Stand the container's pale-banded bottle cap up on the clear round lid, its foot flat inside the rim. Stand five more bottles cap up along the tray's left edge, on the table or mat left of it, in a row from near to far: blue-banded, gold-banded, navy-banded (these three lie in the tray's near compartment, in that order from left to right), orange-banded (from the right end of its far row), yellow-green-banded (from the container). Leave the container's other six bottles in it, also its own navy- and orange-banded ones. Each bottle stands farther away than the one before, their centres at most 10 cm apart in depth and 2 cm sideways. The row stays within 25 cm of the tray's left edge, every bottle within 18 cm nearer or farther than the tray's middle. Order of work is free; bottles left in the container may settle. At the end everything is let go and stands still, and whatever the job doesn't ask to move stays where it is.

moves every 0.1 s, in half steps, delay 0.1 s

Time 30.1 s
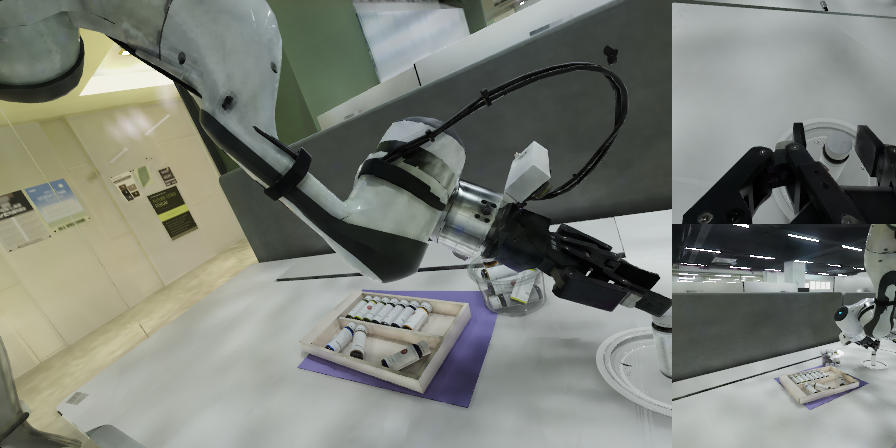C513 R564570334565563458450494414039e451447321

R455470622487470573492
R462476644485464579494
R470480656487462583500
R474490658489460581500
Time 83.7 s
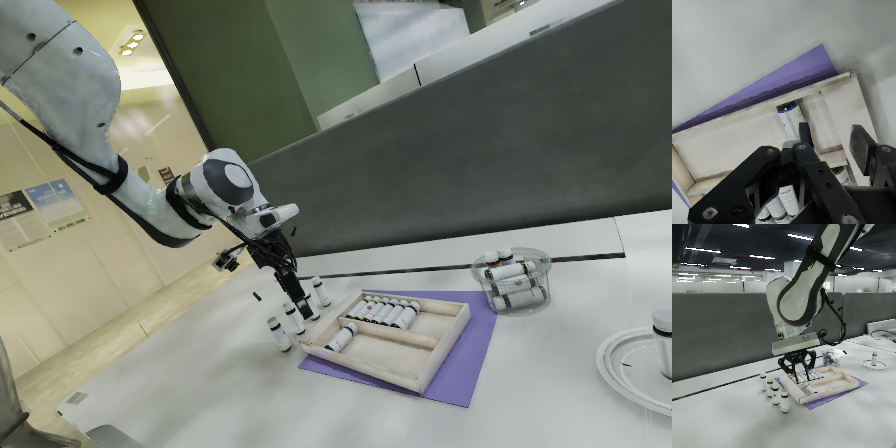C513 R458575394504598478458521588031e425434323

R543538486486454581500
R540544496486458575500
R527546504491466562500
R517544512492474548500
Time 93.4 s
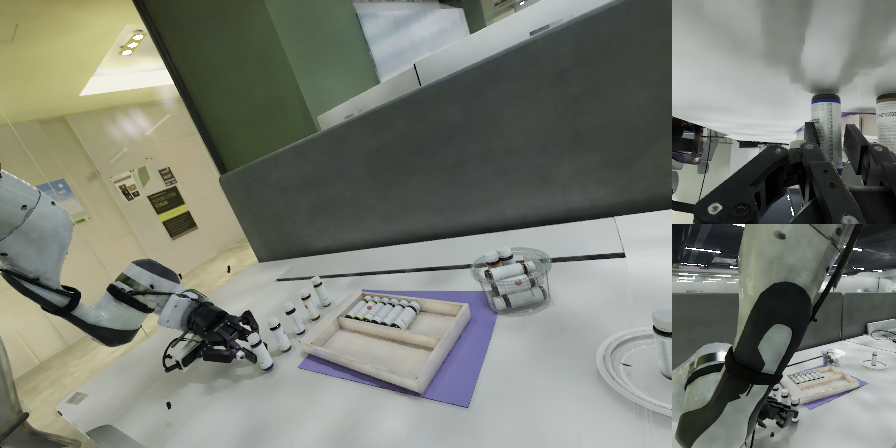C513 R426585395572551453555500584026e381468340

R504502502499498498510
R507472497
R509444492495498497500
R494398499
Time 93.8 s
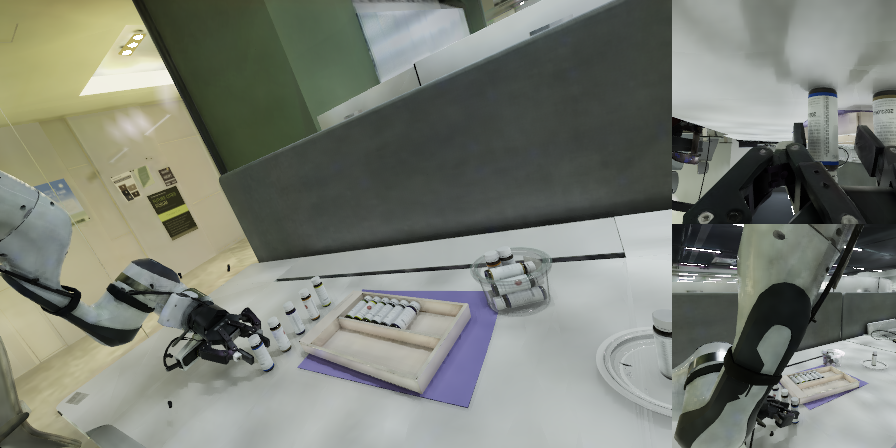C513 R427584395573550453555499584039e380467339

R477360506
R450354520
R431362533495496504500
R445408527495496504500
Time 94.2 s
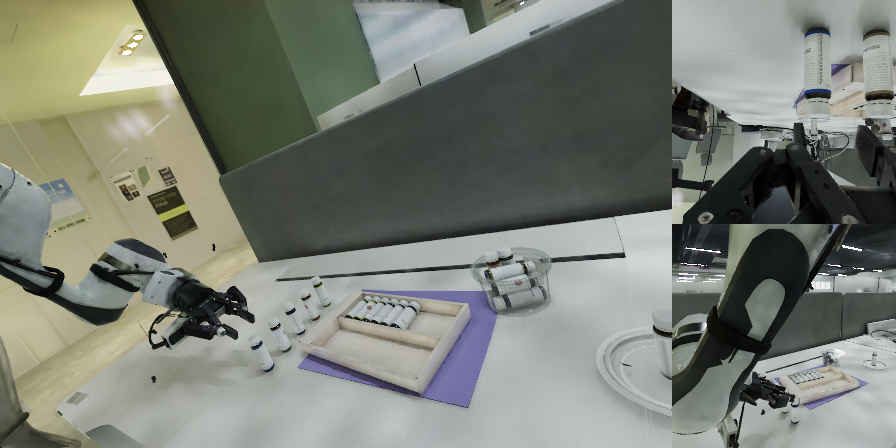C513 R421564399573549452555499583039e378461337

R463452517
R485488504
R497506497494500502500
R501510494494500502500
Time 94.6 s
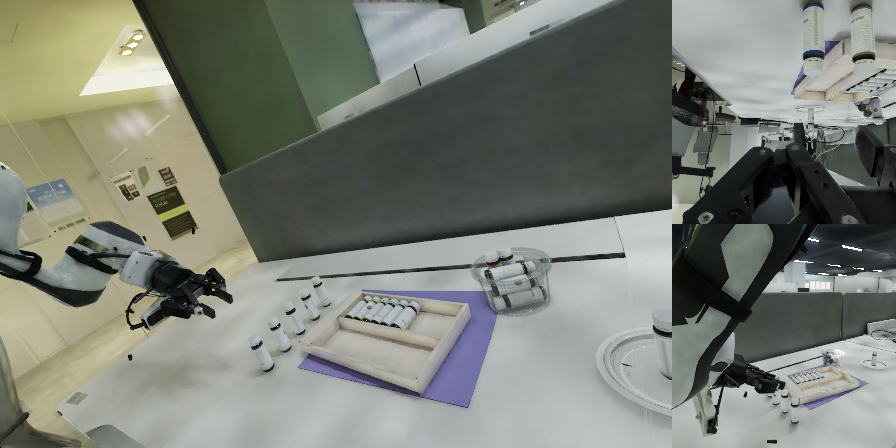C513 R416557401574549454554499584039e377457335

R500508497
R500508497
R500506497
R500506497
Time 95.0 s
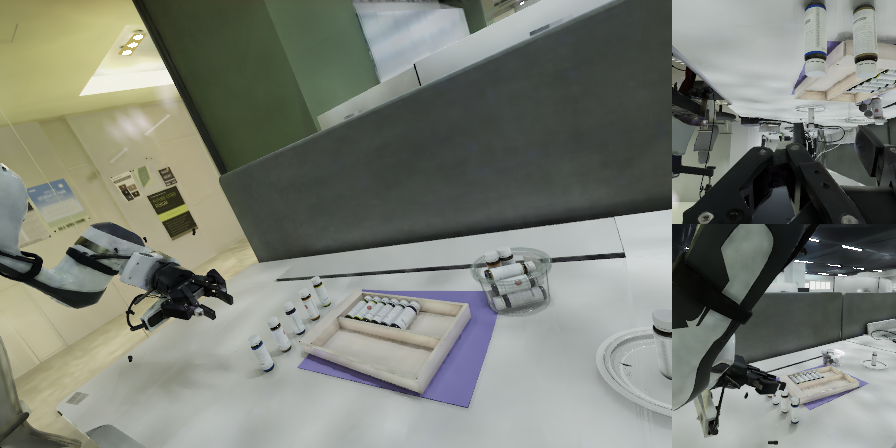C513 R416558401573549453554500584039e377458335

R500502500
hold
hold
hold
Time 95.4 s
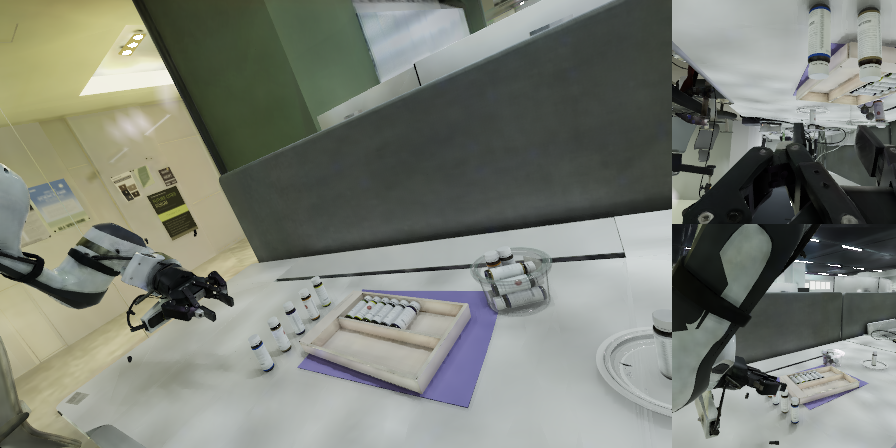C513 R417559401573549452554501584039e377458335

hold
hold
hold
hold
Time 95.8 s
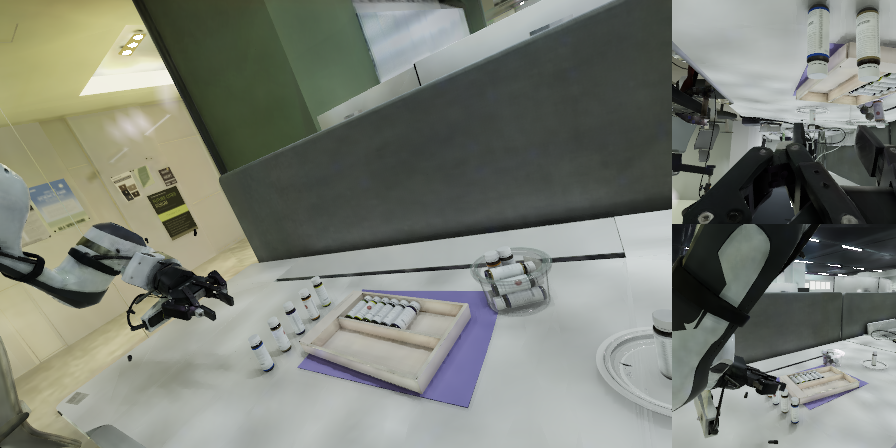C513 R416558401573549452554501584039e377459335

hold
hold
hold
hold
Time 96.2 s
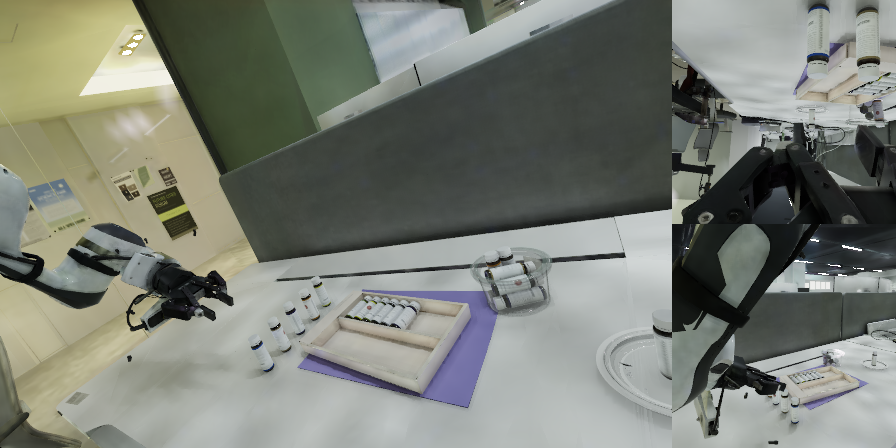C513 R416558401573549452554501584039e377459335

hold
hold
hold
hold
